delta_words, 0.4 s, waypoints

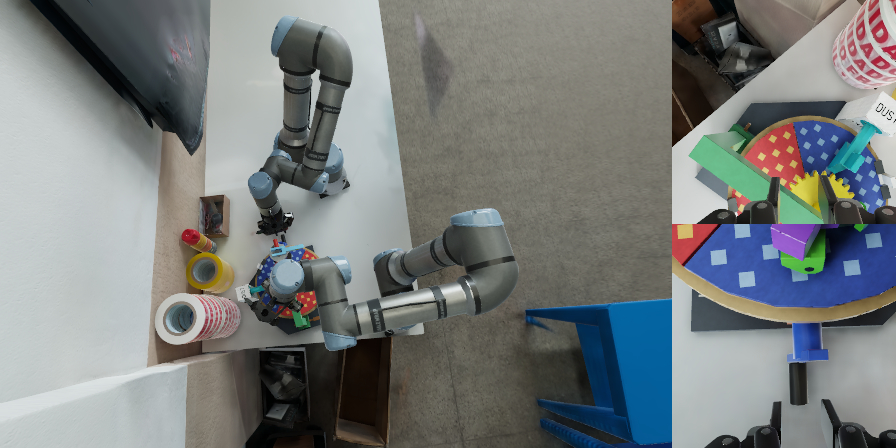R -217 1357 342, 8 96 -26, -96 0 -28, 31. L -169 1126 65, -18 98 -12, -81 -8 58, 30. Camera 1429, 0 96 26, 100 0 0

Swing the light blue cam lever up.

R left 49 up 100 away 111 tipaway 8 cw 11 tipleft 1 open 1 L right 53 up 27 away 96 tipnear 15 cw 18 tipleft 17 close 1
